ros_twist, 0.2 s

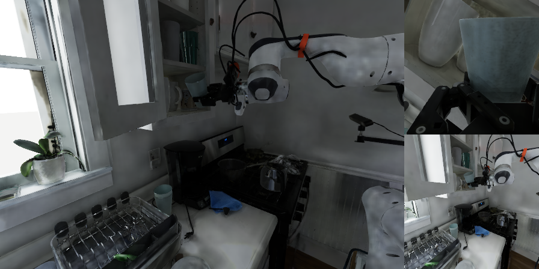R 634 148 592, 90 43 0, 37 -77 51, 70. Camera 90 616 582, 73 -65 -23, -67 -74 -3

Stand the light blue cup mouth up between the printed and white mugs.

twist: {linear: {x: 0.079, y: 0.043, z: -0.027}, angular: {x: 0.64, y: 0.31, z: 0.05}}
gripper: {position: 0.030}
